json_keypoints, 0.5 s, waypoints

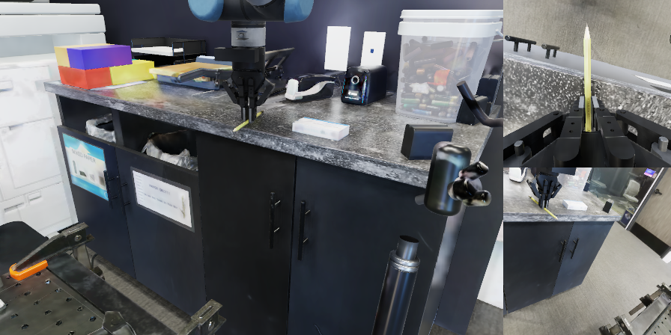R 755 186 24, 1 0 -100, -26 97 0, 7. Camera 92 -319 248, 73 55 -40, 60 -80 0
{"arm": {"points": [754.3, 185.8, 144.0, 758.6, 172.8, 24.0, 751.5, 199.1, 23.9]}}

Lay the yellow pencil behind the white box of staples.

{"arm": {"points": [788.4, 130.4, 195.7, 786.9, 120.6, 75.7, 791.2, 140.1, 75.7]}}
